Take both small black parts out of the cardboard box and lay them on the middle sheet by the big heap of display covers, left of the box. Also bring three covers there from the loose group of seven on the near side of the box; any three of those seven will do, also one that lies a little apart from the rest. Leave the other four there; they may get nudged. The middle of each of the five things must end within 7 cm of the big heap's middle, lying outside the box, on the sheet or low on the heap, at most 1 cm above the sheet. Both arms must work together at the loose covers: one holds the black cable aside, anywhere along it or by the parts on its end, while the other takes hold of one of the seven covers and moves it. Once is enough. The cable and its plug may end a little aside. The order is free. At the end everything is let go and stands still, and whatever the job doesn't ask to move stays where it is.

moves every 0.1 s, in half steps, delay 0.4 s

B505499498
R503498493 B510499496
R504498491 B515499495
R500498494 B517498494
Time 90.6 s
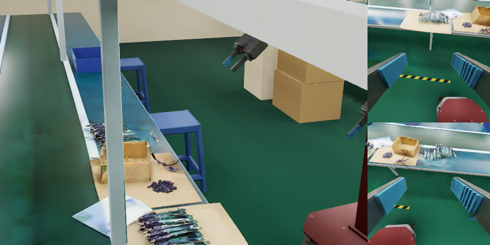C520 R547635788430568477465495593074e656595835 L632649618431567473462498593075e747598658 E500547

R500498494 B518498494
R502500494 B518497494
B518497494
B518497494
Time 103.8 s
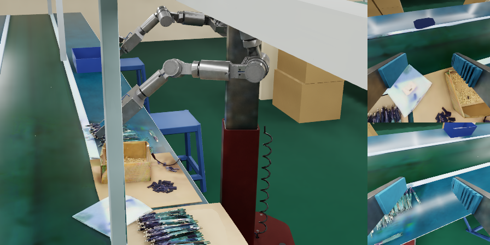C520 R419635831427568506504496600074e538595832 L432649641426567502501499600075e553598634 E500547

hold
hold
hold
hold
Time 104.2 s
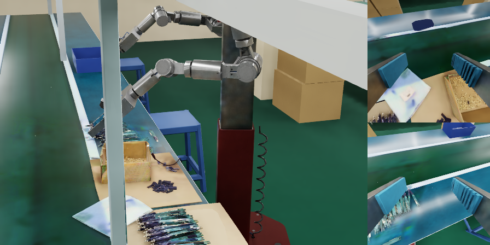C520 R416635833427568507505496600074e535595832 L427649643426567503502499600075e548598634 E500547

R500500490e498500498
R497504464494496500500e496498496
R492510428488490498500e490498494
R492516394484486496500e484496490
R497518364480482496500e482496486
R506520342478480495500e480494482
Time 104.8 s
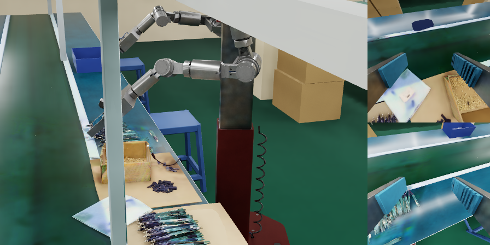C520 R416635830427568505504497600074e534594832 L427649643426567503502499600075e548598635 E500547

R518524324474478491500e473492479
R532526315474476487500e471490477
R550528311474478483500e469490475
R568530310474478481500e469488473
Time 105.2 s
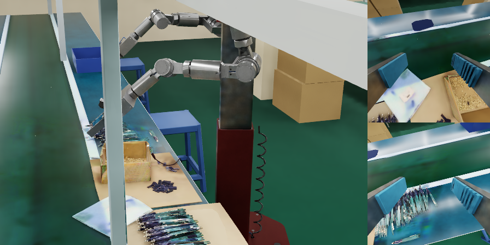C520 R415640802430570486492512599074e531593829 L426649643426567503502499600075e548598635 E500547

R580534322477478477500e469486471
R592540336481480474500e467484467
R603544354483484472500e469484467
R605546375487488470500e471482467
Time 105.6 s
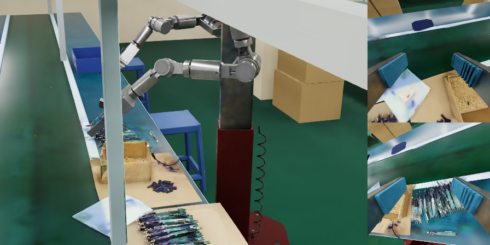C520 R425646761443572460478534592074e525591824 L426649643426567503502499600075e548598635 E500547

R606552397493490470500e471482465
R596552424497494472500e475482465
R591554442499498474500e477482467
R577552462503502476500e479482468
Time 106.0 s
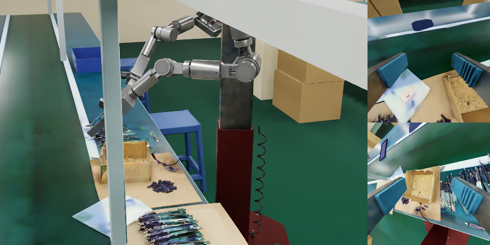C520 R447656729465576445477550583074e518588817 L426649643426567503502499600075e548598635 E500547

R566552478505502478500e481482466
R550548491506506482500e483482470
R538544501508508486500e487484472
R522538505508508490500e489486472
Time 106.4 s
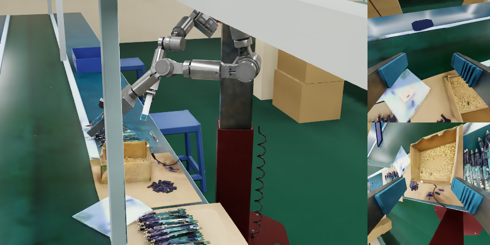C520 R466668715482581444487555583074e513584810 L426649643426567503502499600075e548598635 E500547

R514532508508508492500e491486476
R508526510506508494500e494490480
R502520512504508496500e496492486
R500512510504506496500e496494490
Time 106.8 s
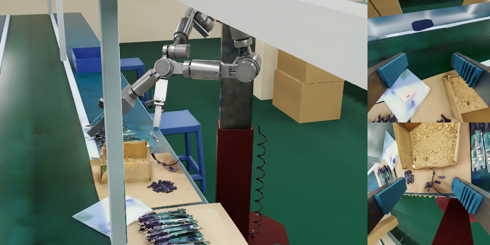C520 R475678715489585449498551586074e510581804 L426649643426567503502499600075e548598635 E500547

R498506504e498496492
Re500498496
hold
hold
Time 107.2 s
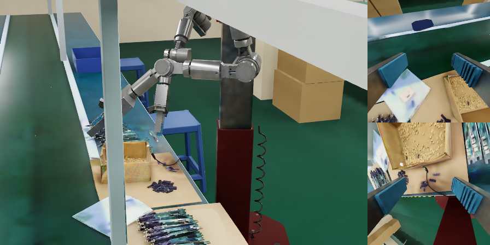C520 R476682717489587453506548588074e509579801 L426649643426567503502499600075e548598635 E500547

hold
hold
R500510494500500500494 L510506502498506496494
R498518486500500500494 L522512503494512494494
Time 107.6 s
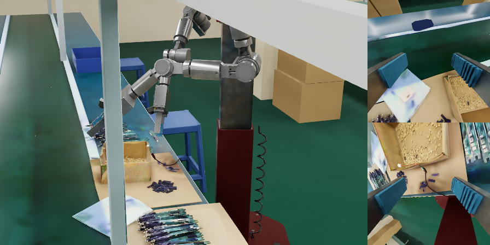C520 R475683717489588453506548588073e510579797 L427649643426567503503499600073e548598633 E500547

R502518480500500500488 L524514503494512494488
R502514484500500500488 L520514504496510494488
R500516486498502498488 L520512502496512494488
R498522484500500500488 L522516503494512492488
R496526484500500500488 L524520503494512492488
R498522486500500500488 L520516504496512496488
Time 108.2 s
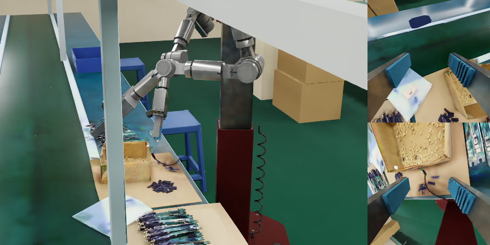C520 R475686714489587453504548588057e513580790 L431651643429570506511503599057e549599628 E500547

R498522486500500500488 L522518503494512494488
R498522484500500500488 L522518503494512492488
R496526484500500500489 L522520503494514492488
R496522488500500500494e480520496 L520518504494512494488
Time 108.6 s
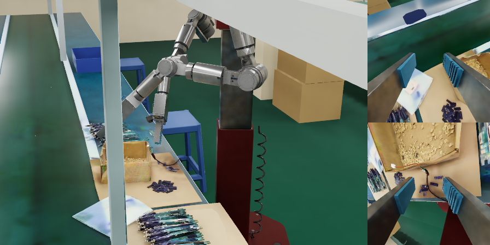C520 R474690712489588453504548588041e513584788 L435654644433573509519505598041e549604622 E500547

R496522488e480520496 L520518504496510494492
R496520486 L524516503496512494500
R496524488 L524520503494514494500
R496520490 L520518502494512494500
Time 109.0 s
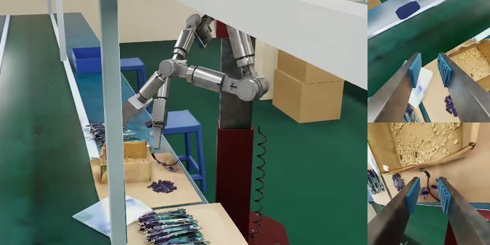C520 R474695708489588453505548588027e511590787 L440657645438577511529509595023e548609616 E500547

R498518490 L520516504494512494500
R498518492 L522516503494512494500
R498516494 L522518503494512492500
R498514494 L520516504496512494500
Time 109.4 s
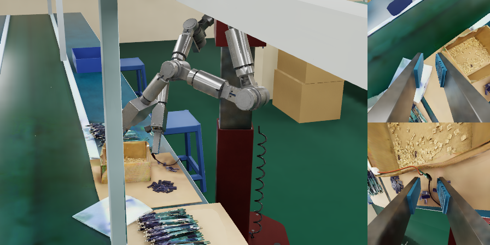C520 R473698705489587453505548588027e508594787 L445660645443581514538511592020e546615611 E500547

R498508496500498500494 L520514502496512494500
R500504500500498500494 L524518501494512492500
R500502500500500500488 L524516503494512492500
R500502500500500500488 L520512504494510494500
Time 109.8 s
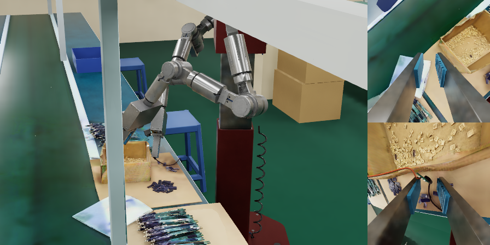C520 R473701704489588453505548588026e507598787 L449663646448584516546513588020e544618607 E500547

R500500500500500500491 L520512504494512494500
R500500500500500500493 L522514503494514494500
R500502500500500500494 L524516503494512494500
R500502500500500500495 L520514504496510494500
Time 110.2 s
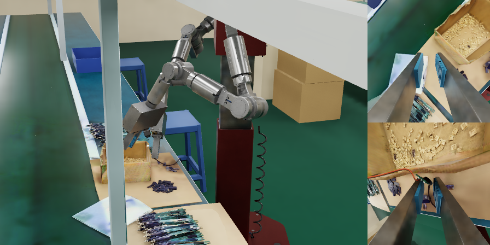C520 R473701704489587453504548588012e506599787 L454666647454587516554514583020e543617604 E500547

R504496510500508500495 L520514504496512494500
R507492522500514500504 L524514501494514494500
R507492526500512502500 L526514501494514492500
R501494524500512502500 L520512504494510494500
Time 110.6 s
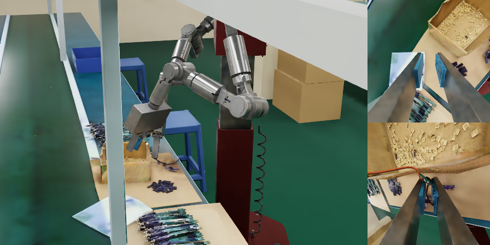C520 R472701703489587452503548588009e505599789 L459669648459590517562514577020e542616601 E500547

R501494524502512502500 L520514504494510494500
R499496524502516500500 L522514503494512492500e488490484
R499496526500518500500e515530536 L524516503494514492500e488488484
R501498524500516502500e517528532 L520514502496512494500
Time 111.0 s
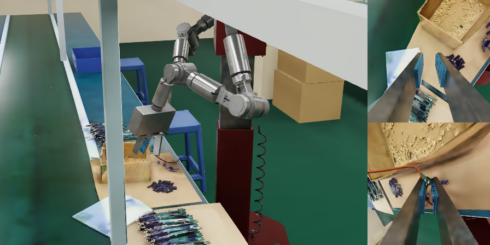C520 R474699708484587454514548586009e501599796 L464672649465592516570514570020e541614599 E500547

R501500524500516500500 L522514501496512494500
R499498526500518500500 L522514503494512494500
R499498528500518500500 L524514503494512494500
R499498522500514502500 L520512504496512494500
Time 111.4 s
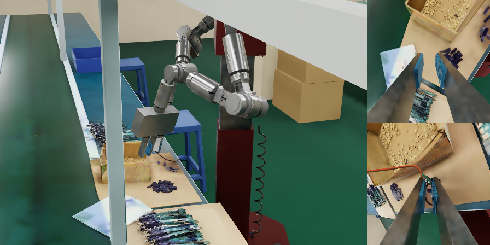C520 R474698713478587456525548584008e503604803 L468675649471595515577513562020e539613598 E500547

R501498522502516502500 L520514504496512494500
R503500524502518500500 L522514503494512494500
R503500524500518500500 L524514501494512492500
R501500522500514500500 L520512502494510494500
